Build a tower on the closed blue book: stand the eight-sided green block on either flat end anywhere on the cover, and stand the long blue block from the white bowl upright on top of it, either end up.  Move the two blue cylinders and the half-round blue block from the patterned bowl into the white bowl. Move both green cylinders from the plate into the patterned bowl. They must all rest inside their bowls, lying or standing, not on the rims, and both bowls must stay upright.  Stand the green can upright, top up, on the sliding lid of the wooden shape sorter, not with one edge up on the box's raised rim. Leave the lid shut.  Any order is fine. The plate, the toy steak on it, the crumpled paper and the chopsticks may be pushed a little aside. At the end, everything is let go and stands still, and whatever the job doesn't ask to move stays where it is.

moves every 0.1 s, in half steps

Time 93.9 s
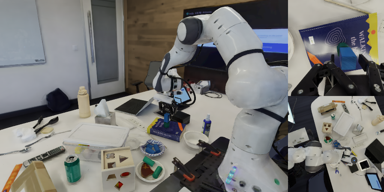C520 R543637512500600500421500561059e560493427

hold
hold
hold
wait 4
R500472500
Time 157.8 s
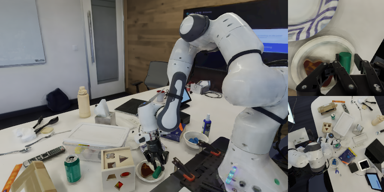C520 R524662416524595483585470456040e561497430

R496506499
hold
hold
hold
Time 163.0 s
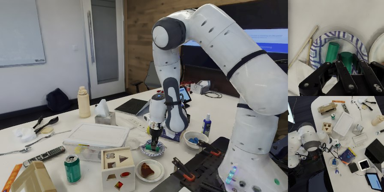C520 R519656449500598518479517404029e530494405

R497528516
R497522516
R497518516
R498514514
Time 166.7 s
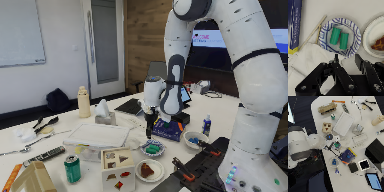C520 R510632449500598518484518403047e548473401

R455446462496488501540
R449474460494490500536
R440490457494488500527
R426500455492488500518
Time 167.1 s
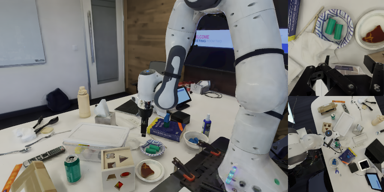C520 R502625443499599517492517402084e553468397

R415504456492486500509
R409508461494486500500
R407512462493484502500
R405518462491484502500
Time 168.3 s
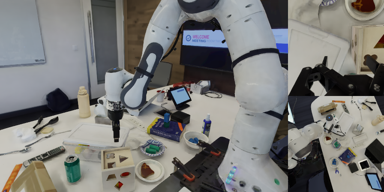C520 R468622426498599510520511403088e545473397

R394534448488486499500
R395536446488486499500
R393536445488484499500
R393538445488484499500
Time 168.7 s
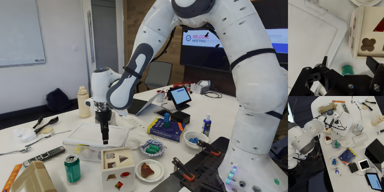C520 R454622419498600508530508405088e539478398

R394538444488486499500
R394540444488486499500
R392540441488488499500
R392540441488488497500
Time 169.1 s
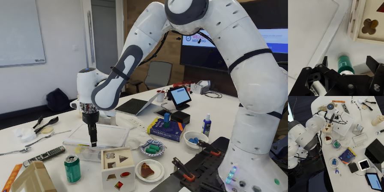C520 R441622414499600506538506408088e533484398

R395540440488488497500
R419542451488492499500
R424542453488494499500
R432544455490496499500
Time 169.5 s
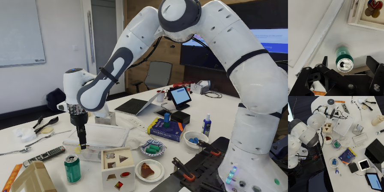C520 R431622409500600505543504410088e528490397

R434542455490496499500
R444540456490498499500
R454548459490498499500
R463554464490500499500
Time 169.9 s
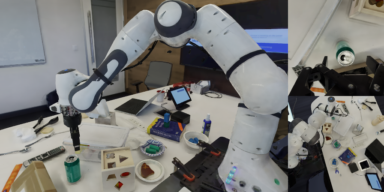C520 R425623407500600504545504411088e525494396

R468558468490500499500
R470558468490500499500
R472556467492500500500
R472554467492500500500
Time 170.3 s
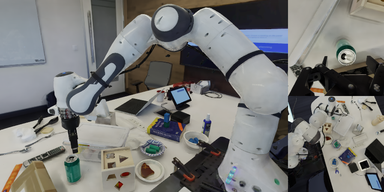C520 R423626406500600503546503411088e523497397

R473554465492500498500
R476550468492500498500
R479546471494502498500
R483542474494502500500
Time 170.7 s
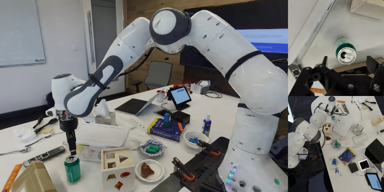C520 R421628405500600503546502411088e522499396

R486540475494502500500
R488538476494502500500
R488538476494502500500
R487534480
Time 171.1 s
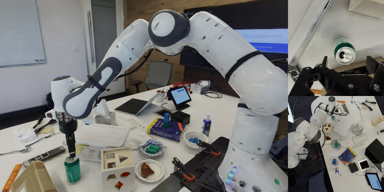C520 R421630403501600501546500411088e521501396

R487526486
R489514495
R492502500
R497496503
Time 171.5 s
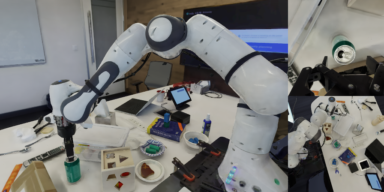C520 R419633402501600500545500411088e519504395

R501494502
R504496501
R504496499
R506496500
R506496500
R506496500
R506496500
R506496500
R507520498
R505540497500496500500
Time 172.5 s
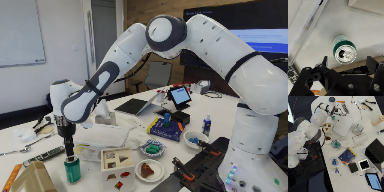C520 R419634402500600500545500411088e519504395

R503544497
R499552498
R494552498
R492550500
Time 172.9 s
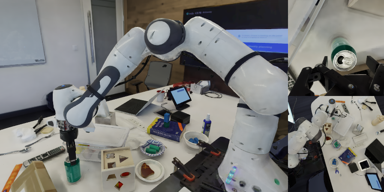C520 R421639402500600499546499411088e519506396

R489544501
R485540502
R482536503
R482534503
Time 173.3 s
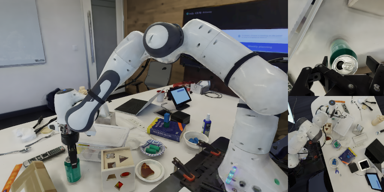C520 R422643401500600498546498411088e518509396

R482534503
R482532503
R482528503
R482522503
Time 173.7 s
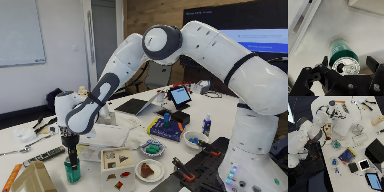C520 R422645401500600498546498411088e517510396

R482518503
R482516503
R484514504
R486514504
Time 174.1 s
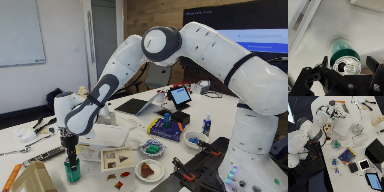C520 R421646401500600499546499411088e517512395

R491512503
R494506505
R499502504
hold
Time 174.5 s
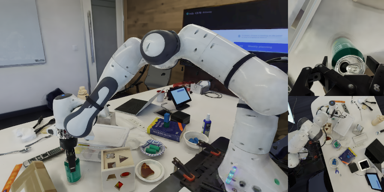C520 R419648402499600500547500412088e516514395

R504496501
R504496499
R504496499
R504496499
R504496499
R504496499
R504496499
R504496499
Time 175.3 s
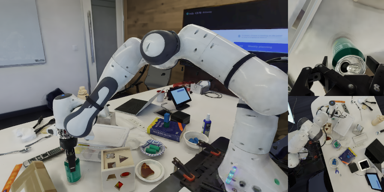C520 R419648402500600500547500412088e516514395

R504496499
R504496499
R502496499
R502496499501500498460
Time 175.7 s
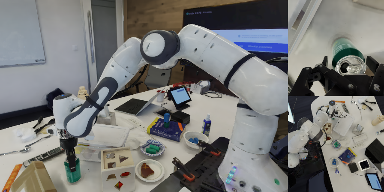C520 R419648402500600500547500412087e516514395

R502496499501500498460
R501498498500500500460
R501498498500500500460
R501500496500500500460
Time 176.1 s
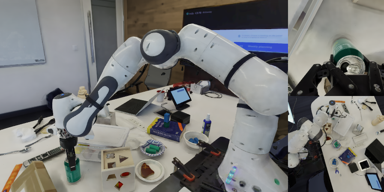C520 R420647402500600500547500412062e516513395

R501502496500500500460
R501502496500500500460
R502502499500500500460
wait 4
R502476501
R502448501
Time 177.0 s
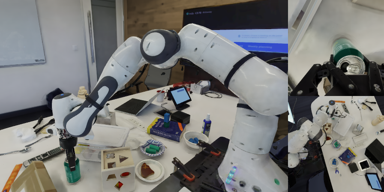C520 R419647402500600500547500412062e516512395

R506406502
R510372501
R530354498
R552348494
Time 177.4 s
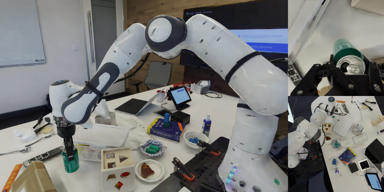C520 R419631403499600502547502412062e520502394

R578368492
R595386488494502498490
R606414487494502498490
R606432486494500500490
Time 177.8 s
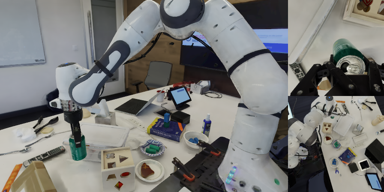C520 R431615403501600503547502412062e530485394

R603448484493500502490
R596458485493500504490
R592464485492498506490
R589466487494498507490
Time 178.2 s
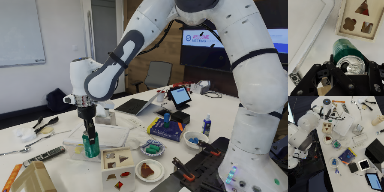C520 R446610402503600502545501411062e539475392

R585466488493496508490
R585464488495496509490
R583464489495496509490
R582464491496496507490
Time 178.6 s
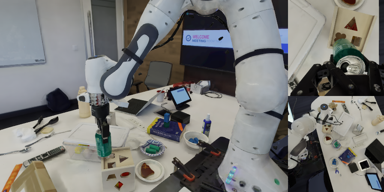C520 R461608401503600501545500411062e548467389

R578474492496496507490
R569484493497496510490
R545488495497496510490
R524504495497496510490
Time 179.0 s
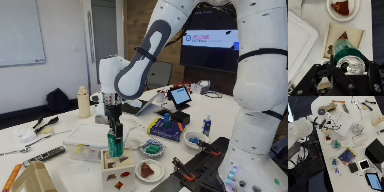C520 R472608400503600501545500411062e554462385

R505512497497496510490
R492518498495496509490
R487520502497496510490
R482516505498496508490
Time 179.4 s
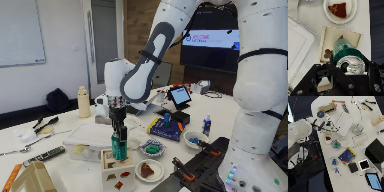C520 R477611399503600501545499411062e555462385

R476518505498496508490
R471520506498496508490
R469520506498496508490
R468522503498496508490
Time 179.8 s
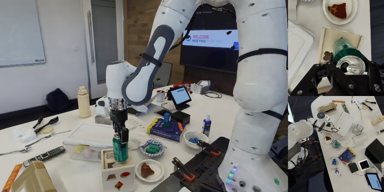C520 R478613399503600500545499411062e554463386

R468520503500496508490
R465514504500496508490
R465508504500498508490
R465504504500500508490
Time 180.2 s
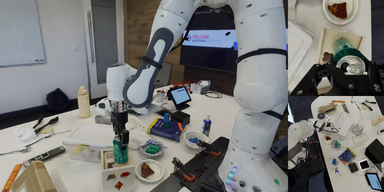C520 R478615399502600500546499411062e553463387

R465502504500500508490
R467502505500498506490
R467502505500498506490
R470502504
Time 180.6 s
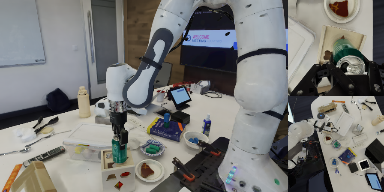C520 R476615399501600500547500412062e552464387

R476504503
R486504504
R493502502
hold
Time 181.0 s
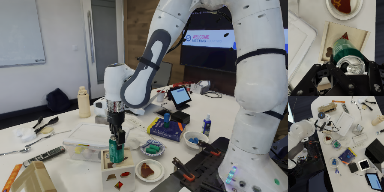C520 R473615400499600500547501412062e551465388

hold
R504502499
R504502499
R504502499
R504502499
R504502499
R504502499
R504502499
R504502499
R504502499498500499527
R504502499498500499527
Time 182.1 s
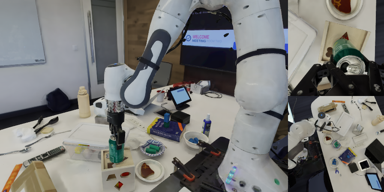C520 R473615400499600500547500412065e551465388

R504502499498500499527
R502498501500500500520
R498492501499500502510
R495490503
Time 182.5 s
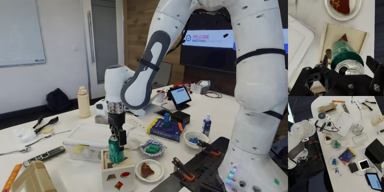C520 R474617400500600499547499412088e550465388

R495490503
R496490501
R496490501
R498490499
R498492499
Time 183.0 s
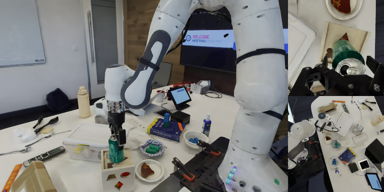C520 R473616400499600500547500411088e551465388

R501496498
R502498499
R505482497
R505462497
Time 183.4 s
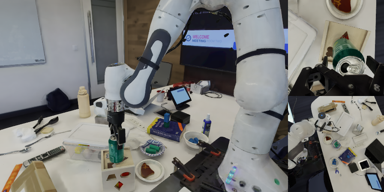C520 R472614400498600499547500412088e552464388

R507430498
R511404499
R515384500
R518376501504500495500
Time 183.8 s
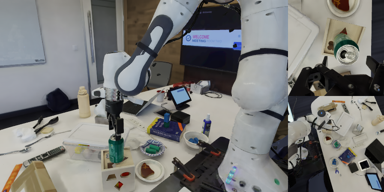C520 R471604400497600498547499412088e557460383

R521410500504500495500
R519448499
R517482499
R515500498
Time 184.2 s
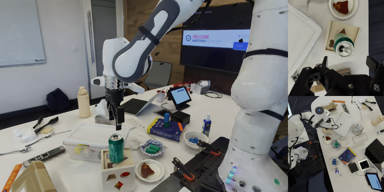C520 R472592400498600501547502412088e564456374

R511506497
R509504498
R504502499
hold
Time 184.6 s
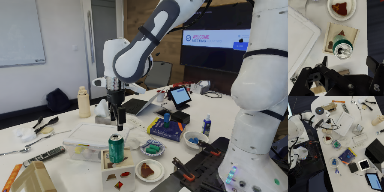C520 R474593400499600500547500412088e564456374

hold
hold
hold
hold
